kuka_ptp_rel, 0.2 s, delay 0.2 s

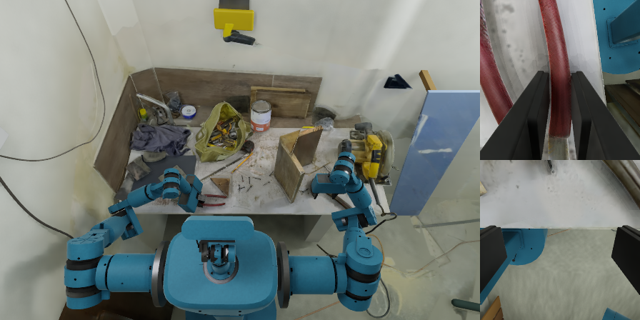R joints 147 -71 61 112 69 -141 -116, 379 -414 131, -1 2 -100, 1 -100 -2, 72. L joints -122 -84 155 -119 -39 107 18, 378 136 34, 1 -26 -97, -98 19 -6, 14. Camera -165 -50 1294, 53 0 -85, 1 -100 0

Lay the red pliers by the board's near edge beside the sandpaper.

L: PTP_REL {A1 1.06, A2 -1.33, A3 -1.58, A4 0.29, A5 0.85, A6 1.52, A7 1.32}
L: GRIP(0.0)
